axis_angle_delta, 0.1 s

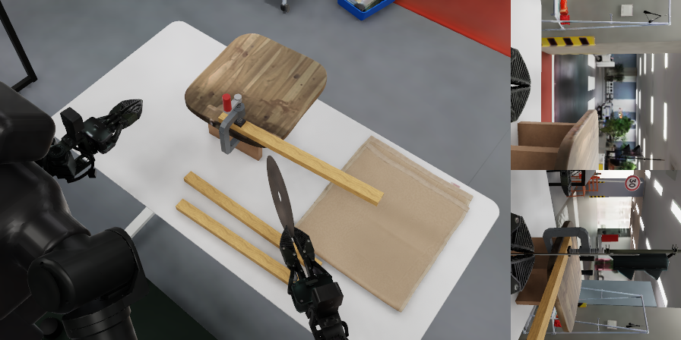R 361 -338 254, 55 84 0, 84 -55 0, 2. L 443 222 168, 100 -1 -4, -1 -100 0, 0. Camera -68 -611 1270, 41 35 -84, 64 -77 -1

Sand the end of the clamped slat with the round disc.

right position: -0.4 6.1 0.9; rotation: -0.01 0.01 1.00 5.7; gripper: 0.0
left position: -0.1 1.0 -1.0; rotation: 0.13 -0.97 -0.20 2.2
